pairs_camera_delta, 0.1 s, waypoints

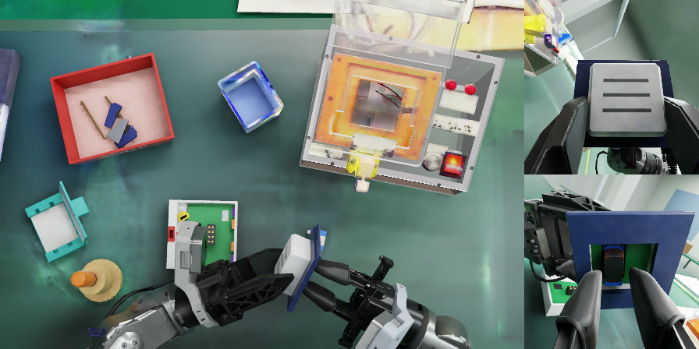R 49 109 718, -89 -44 -7, 44 -84 -33, 20. L 24 101 715, 90 -39 -21, -7 34 -94, 50. Camera 859, 1 -15 -99

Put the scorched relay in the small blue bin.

R: position x=-1 y=+0 z=+0 rotation rx=+0.4 ry=-0.4 rz=+0.1 grip=-20 | L: position x=+0 y=+0 z=+0 rotation rx=-0.1 ry=+0.0 rz=+0.0 grip=-41
